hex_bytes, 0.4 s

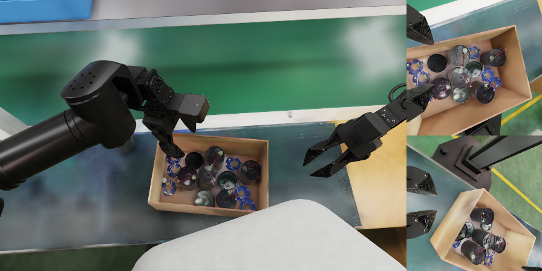R 271 666 181, -53 80 -29, -48 0 88, 23. L -40 674 253, 36 92 -14, -38 0 -93, 65. Camera 861, 0 93 38, 100 0 0

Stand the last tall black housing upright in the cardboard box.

800800800800800800C325CA83276A7BF6F98DD4F0
